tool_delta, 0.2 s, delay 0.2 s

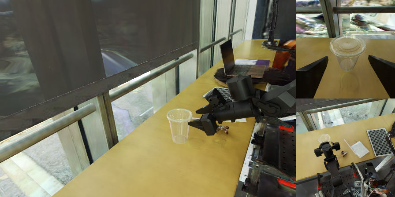R 144 352 571, -79 39 47, 51 0 86, 86. Camera 473, -4 41 91, 100 9 0

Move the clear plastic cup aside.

R482501522500500500500
